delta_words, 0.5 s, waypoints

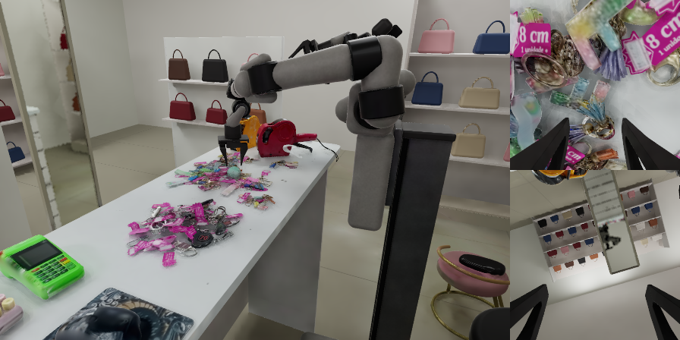R 144 69 1236, -88 37 30, -42 -30 -86, 89. L -74 393 1092, 1 100 -2, 99 0 14, 46. Camera 413, 0 36 93, 100 0 0

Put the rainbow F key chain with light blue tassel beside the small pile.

L left 2 down 4 away 6 tipaway 1 tipleft 1 open 1
